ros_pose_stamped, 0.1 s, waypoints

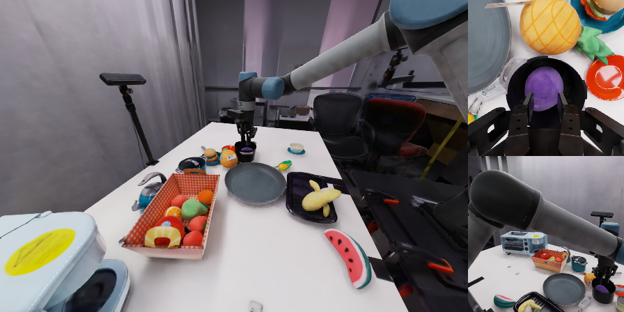R 692 -243 115, -1 1 -100, 81 -58 -1, 32. Camera 532 434 427, 27 -82 -50, -95 -31 0
pose: {position: {x: 0.6920, y: -0.2433, z: 0.1151}, orientation: {x: -0.890, y: -0.456, z: 0.001, w: 0.006}}
gripper: {position: 0.0318}

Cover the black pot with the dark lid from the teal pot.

pose: {position: {x: 0.6925, y: -0.2434, z: 0.1184}, orientation: {x: -0.891, y: -0.455, z: -0.003, w: 0.002}}
